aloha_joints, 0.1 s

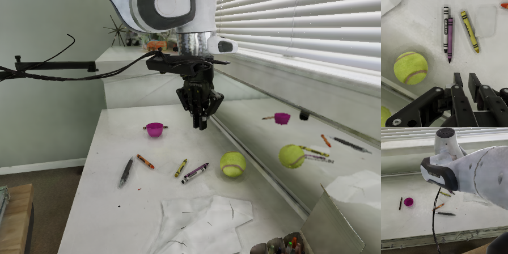R joints 4 6 -1 -126 -1 136 -17, 560 32 121, 7 1 -100, -36 93 -2, 16. Camera 286 -483 344, 40 84 -37, 90 -43 0
[0.078, 0.106, -0.024, -2.202, -0.013, 2.382, -0.298, 0.19]

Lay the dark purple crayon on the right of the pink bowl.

[0.060, 0.110, -0.028, -2.191, 0.032, 2.389, -0.368, 0.19]
